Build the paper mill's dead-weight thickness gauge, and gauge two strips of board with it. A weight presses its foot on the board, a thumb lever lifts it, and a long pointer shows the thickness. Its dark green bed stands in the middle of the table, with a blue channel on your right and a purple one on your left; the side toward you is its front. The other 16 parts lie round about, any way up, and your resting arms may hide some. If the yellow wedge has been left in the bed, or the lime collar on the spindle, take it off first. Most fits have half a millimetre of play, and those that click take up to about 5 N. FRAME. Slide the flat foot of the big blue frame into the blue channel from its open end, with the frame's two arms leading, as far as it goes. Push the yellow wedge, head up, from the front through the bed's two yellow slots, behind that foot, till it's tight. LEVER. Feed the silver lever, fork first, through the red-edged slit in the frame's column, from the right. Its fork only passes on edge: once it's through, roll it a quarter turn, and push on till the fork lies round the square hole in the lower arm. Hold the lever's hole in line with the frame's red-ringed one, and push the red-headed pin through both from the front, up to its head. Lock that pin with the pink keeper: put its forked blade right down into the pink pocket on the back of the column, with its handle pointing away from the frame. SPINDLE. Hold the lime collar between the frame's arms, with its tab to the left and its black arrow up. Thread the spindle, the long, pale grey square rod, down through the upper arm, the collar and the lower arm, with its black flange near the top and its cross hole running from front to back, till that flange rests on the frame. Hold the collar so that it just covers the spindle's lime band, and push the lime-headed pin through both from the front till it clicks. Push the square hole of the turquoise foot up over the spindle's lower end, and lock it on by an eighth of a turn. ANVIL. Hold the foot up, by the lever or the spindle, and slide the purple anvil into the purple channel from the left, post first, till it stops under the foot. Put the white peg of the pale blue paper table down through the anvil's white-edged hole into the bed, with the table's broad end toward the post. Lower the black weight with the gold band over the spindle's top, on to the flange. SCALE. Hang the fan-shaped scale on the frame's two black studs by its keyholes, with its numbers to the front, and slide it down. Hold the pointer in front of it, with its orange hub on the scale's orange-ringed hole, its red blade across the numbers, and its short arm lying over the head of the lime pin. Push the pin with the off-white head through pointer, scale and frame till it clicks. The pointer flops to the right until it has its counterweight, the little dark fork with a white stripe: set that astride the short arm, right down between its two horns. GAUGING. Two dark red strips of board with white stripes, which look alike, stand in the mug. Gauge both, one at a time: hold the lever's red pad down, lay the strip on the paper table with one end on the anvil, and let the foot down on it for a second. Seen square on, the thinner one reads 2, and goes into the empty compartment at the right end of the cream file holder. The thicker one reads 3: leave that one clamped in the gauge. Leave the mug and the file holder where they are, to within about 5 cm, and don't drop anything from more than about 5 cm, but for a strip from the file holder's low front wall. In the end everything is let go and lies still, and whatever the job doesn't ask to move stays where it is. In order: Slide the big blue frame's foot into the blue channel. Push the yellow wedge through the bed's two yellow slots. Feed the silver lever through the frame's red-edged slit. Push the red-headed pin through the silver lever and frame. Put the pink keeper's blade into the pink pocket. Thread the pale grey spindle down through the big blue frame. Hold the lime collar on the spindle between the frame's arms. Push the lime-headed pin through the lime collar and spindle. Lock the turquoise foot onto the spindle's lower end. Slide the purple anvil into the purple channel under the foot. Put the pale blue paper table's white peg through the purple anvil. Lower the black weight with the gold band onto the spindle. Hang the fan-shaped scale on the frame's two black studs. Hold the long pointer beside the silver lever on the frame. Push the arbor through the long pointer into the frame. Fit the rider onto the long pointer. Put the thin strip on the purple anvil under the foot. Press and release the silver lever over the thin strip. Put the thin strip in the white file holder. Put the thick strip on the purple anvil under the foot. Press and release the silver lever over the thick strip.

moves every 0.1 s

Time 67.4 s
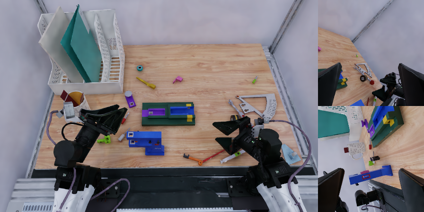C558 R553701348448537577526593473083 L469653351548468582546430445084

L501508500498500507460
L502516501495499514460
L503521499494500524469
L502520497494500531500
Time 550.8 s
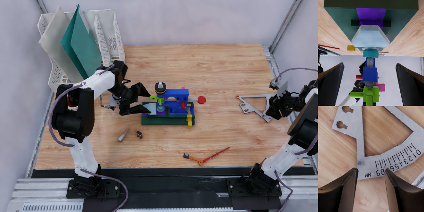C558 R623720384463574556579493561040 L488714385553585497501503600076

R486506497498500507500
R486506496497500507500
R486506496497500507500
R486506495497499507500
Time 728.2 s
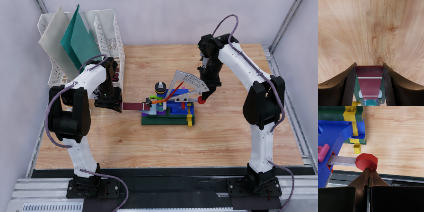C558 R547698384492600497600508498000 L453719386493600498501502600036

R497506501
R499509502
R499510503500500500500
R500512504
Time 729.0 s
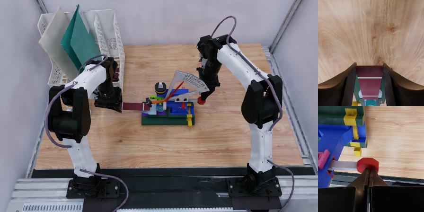C558 R546700385492600496600508497000 L453719386493600498501502600036

R502516504
R502518503
R502520503500500498500
R502520503
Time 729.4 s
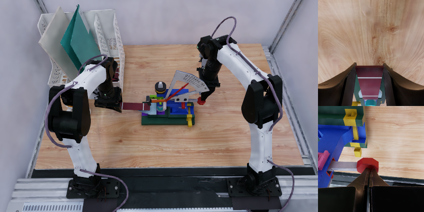C558 R546701385492600496600508497000 L453719386493600498501502600036

R502519504
R503517504
R504517504
R503517504
R503517504
R503517504
R503517504
R503517504
R503517504
R503517504
R504517504
R503517504
R504517504 L505503501501500498490
R503517504 L509506502501500496490
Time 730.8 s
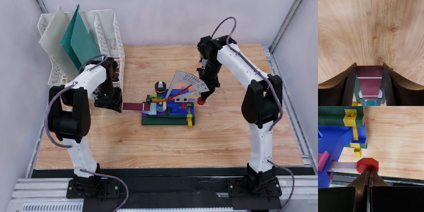C558 R546701385491600496600508497000 L453719385493600497501503600036

R503517504 L509506502501500496490
R503517504 L512506504502500496490
R503517504 L513506505502500496490
R504517504 L513507505502500496490
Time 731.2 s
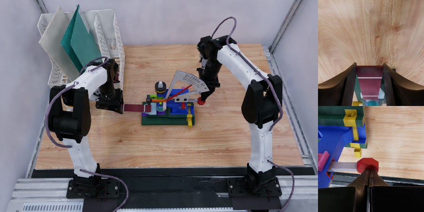C558 R546701385491600496600509497000 L455721384495600497502503600036

R503517504 L513507505502499496490
R503517504 L512507505501499497490
R503517504 L513506504501500497490
R504517504 L514506504
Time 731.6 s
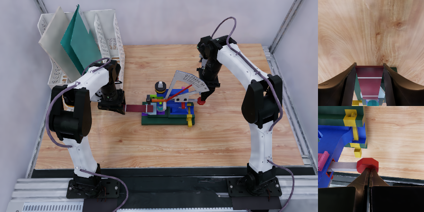C558 R546701385491600496600509497000 L457721384496600497502503600036

R504517504 L511505504
R504517504 L508505504
R503517504 L506505504
R503517504 L505505504
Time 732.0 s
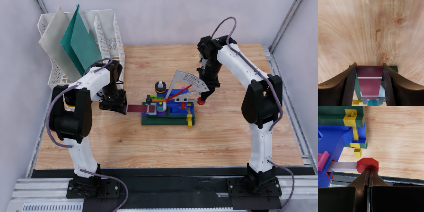C558 R546701385491600496600509497000 L458722384497600498502502600036

R503517504 L505505504
R504517504 L505505504
R504517504 L503503502
R504517504 L502501502
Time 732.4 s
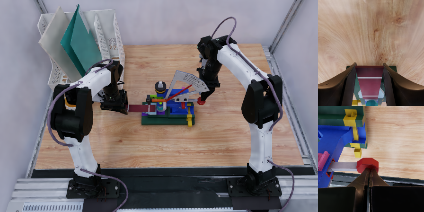C558 R546701385491600496600509497000 L459723385498600498502502600036

R503517504
R503517504
R503517504
R504517504
R504517504
R504517504 L502500500
R503517504 L504500501
R503517504 L506501501
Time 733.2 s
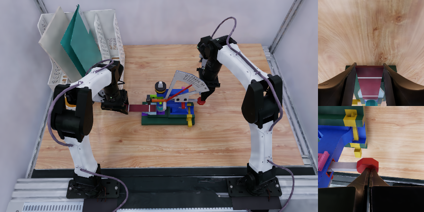C558 R546701385491600496600509497000 L460723385498600498502502600036

R504517504 L507501501
R504517504 L508500502
R504517504 L509500502501499499490
R503517504 L511500502
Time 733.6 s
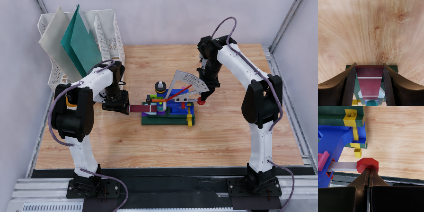C558 R546701385491600496600509497000 L461724385498600497501503600036

R504517504 L514500503
R504517504 L516500503
R504517504 L518500503
R504517504 L518500504
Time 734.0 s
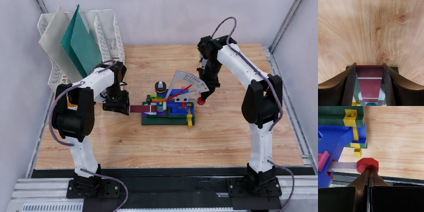C558 R546701385491600496600509497000 L461724384496600497500503600036

R504517504 L521500504501501496490
R504517504 L518498505501500496490
R503517504 L518498505501500496490
R503517504 L521497505501501496490
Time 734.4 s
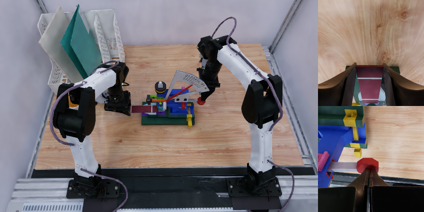C558 R546701385491600496600509497000 L462724384495600497500503600036

R504517504 L523498505501501495490
R504517504 L523498505501501495490
R504517504 L523498505501501494490
R503517504 L523497505501501493490
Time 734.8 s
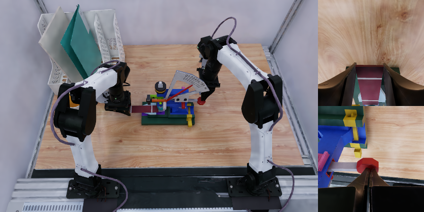C558 R546701385491600496600509497000 L462724384493600497500503600036

R504517504 L523498505501502493490
R504517504 L523497505502502493490
R504517504 L523497505502502493490
R504517504 L523497505502502493490
R504517504 L522498504501502493490
R504517504 L522497504501502493490
R504517504 L522497504501502493490
R503517504 L523497504501502493490
R503517504 L523497504501502493490
R504517504 L523497505502502492490
R504517504 L500500500500500500490
R504517504
R504517504
R504517504
R504517504
R503517504
R503517504
R504517504
R504517504
R503517503499500497500 L501500501
R501518502499499497500 L500499501500500501490
R501518501498499497500 L499499502501501502490
R500519501497500497500 L499498502
R500519501497500497500 L499498503
R500519501497500497500 L500497503
R500518501497499497500 L499497503501501502490
R501518501497499497500 L499497504501501503490
R501518501497499497500 L499496504501501503490
R500518501497500497500 L499496504501501503490
R500518501497500497500 L501496504
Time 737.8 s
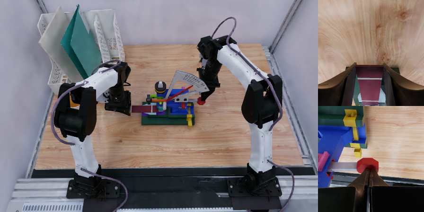C558 R546701385491600495600509497000 L462724384491600497500503600036

R500518501497500497500 L502497504
R500518501497499497500 L504497504
R501518501498499497500 L507498504
R501518501497499497500 L509498504
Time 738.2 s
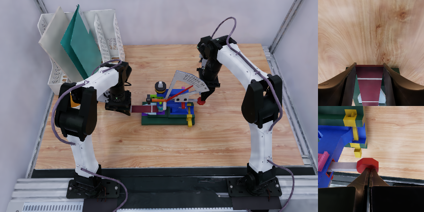C558 R546701385491600495600509497000 L462724384489599497501503600036

R500518501498500497500 L511498504
R500518501498500497500 L513498504
R500518501498500497500 L515497504
R501518501498499497500 L515497504502501498490
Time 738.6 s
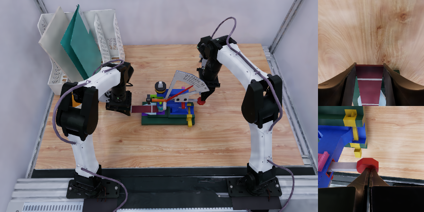C558 R546701385491600495600509497000 L462724384486599496500504600036

R501519501497499497500 L515497504502501497490
R501518501498499497500 L515497505502501496490
R500518501498500497500 L515497505502501496490
R501518501498500497500 L510496505502501497490
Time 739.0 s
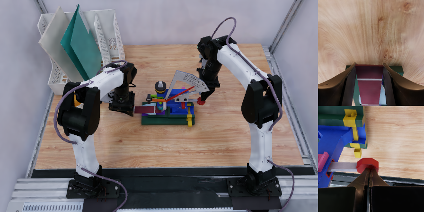C558 R546702385491599495600509497000 L465725384487599497502504600036

R500518501498500497500 L502495507
R501518501498499498500 L502495507
R501517501498499498500 L502496506
R501517501498499497500 L501496505
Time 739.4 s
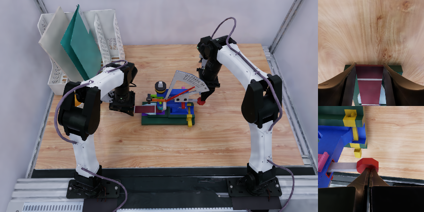C558 R546702385491599495600509497000 L466725384487599497502503600036

R500517501498500497500 L501496504
R501517501498500497500 L501496504
R501517501498500498500 L502496503
R501516501498499498500 L501497502
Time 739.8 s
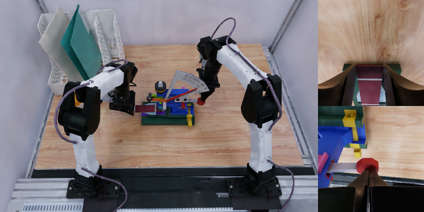C558 R546702385491599495600508497000 L466724385488599497502503600036

R501516501498499498500 L501498502
R501515501 L500498501
R501514501
R501513501 L498500499
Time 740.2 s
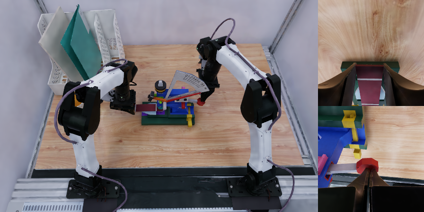C558 R546703385492599494600508497000 L467724386490599498502502600036

R501513501 L498500499
R501513501 L498500498
R501513501 L498500498
R501513501 L498500498
R501513501 L497500499
R501513501 L498500498
R501513501 L498500498
R501513501 L499500498
R501513501 L499500498
R501513501 L500500498
R501513501 L502500498499500502490
R501513501 L504500498
R501513501 L504500499499500503490
R501513501 L503500499499500503490
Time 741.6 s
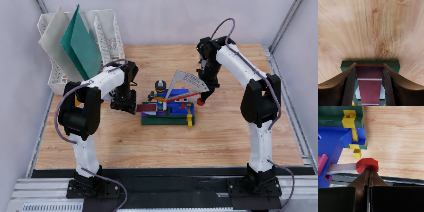C558 R546703385492599494600508497000 L468723386489599499502501600036

R501513501 L501500499499499503490
R501513501 L500501499499499503490
R501513501 L500501499498498502490
R501513501 L500501499498499502490
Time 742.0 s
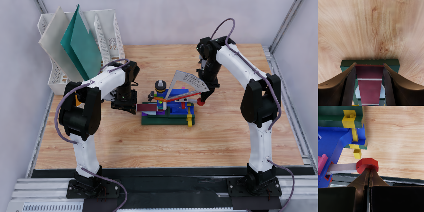C558 R546703385492599494600508497000 L468723386488599499502501600036

R501513501 L499502499
R501513501 L500503499
R501513501 L500503499
R501513501 L500504500
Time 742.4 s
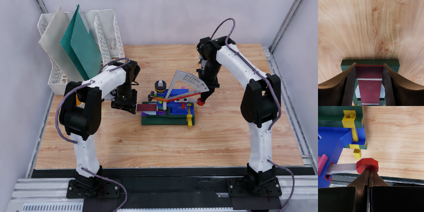C558 R546703385492599494600508497000 L468723386487599499502502600036

R501513501 L500503500
R501513501 L500503499
R501513501 L500502498
R501513501 L500502498
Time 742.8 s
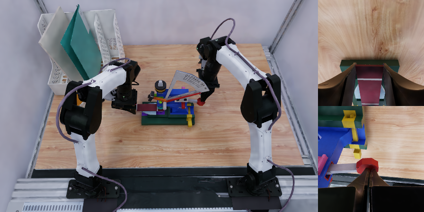C558 R546703385492599494600508497000 L468723386487599498502502600036

R501513501 L499502499
R501513501 L498502501500503501490
R501513501 L497502504500506501490
R501513501 L498502508500510501490
R501513501 L499501512500513501490
R501513501 L500499515501516501490
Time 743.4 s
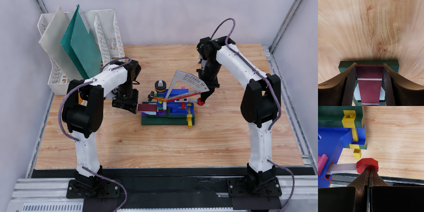C558 R546703385492599494600508497000 L469724388487599498508503600036

R501513501 L499499515501516501490
R501513501 L498499514501516502490
R501513501 L497500514500515502490
R501513501 L496500513500515502490
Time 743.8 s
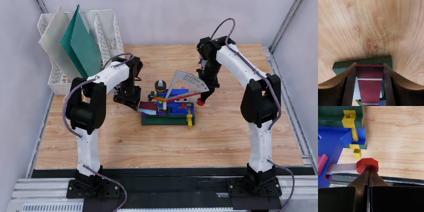C558 R546703385492599494600508497000 L471724392488599500521502598036

R501513501 L495500513500515502490
R501513501 L495500512501513502490
R501513501 L496500513501510502490
R501512501 L495500510501507502490
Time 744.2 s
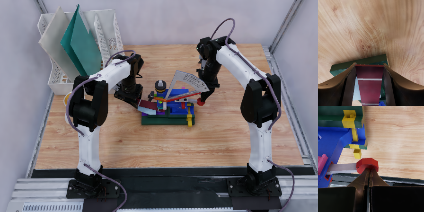C558 R546703385492599494600508497000 L472724395488599502531502595036

R501512500 L494500507501505502490
R501510499 L492500504501503502490
R501507498 L492500503501502502490
R501505497 L492500503
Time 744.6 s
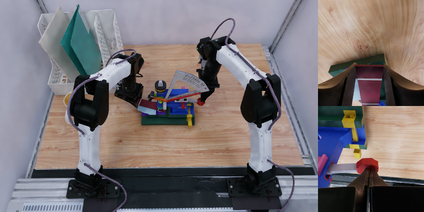C558 R546703385492599494600508497000 L472724396488599502532502595036

R501502496498500499500 L492500503
R501500495 L493500503
R501497495 L495500503
R501495494 L497500502
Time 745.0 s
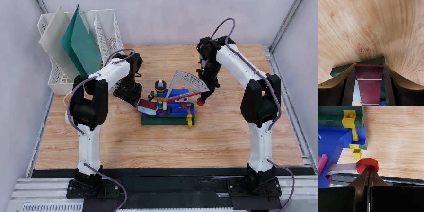C558 R546703385492599494600508497000 L470724396487599502533502594036

R501492493498500500500
R501490493
R501489492
R501487493
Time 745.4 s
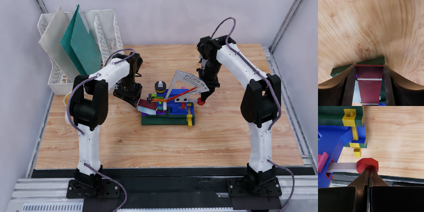C558 R546702385492599494600508497000 L470724396487599502534502594036

R500485494
R500486495499500501500
R500487495
R500487496
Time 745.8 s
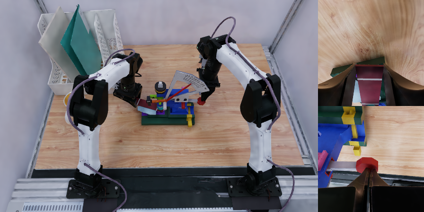C558 R547701384492599493600508497000 L470724396487599502534502594036

R499487497
R499487497
R499487497
R499489498
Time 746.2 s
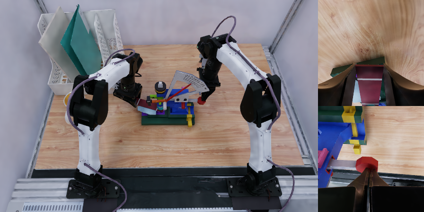C558 R547700384492599492600508497000 L470724396487599502534502594036

R499491498
R500493498
R500494499
R499495499
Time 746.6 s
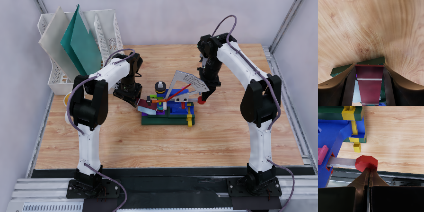C558 R547699383492599492600507497000 L470724396487599502534502594036

R499496500
R499496500
R500496500
R500496500
R500497501
hold
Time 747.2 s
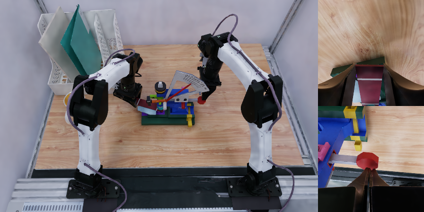C558 R547698383491599493600508497000 L470724396487599502534502594036

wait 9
L502499499501498500490
L504499498502496500490
L502498495502492500490
L501499490502489500490
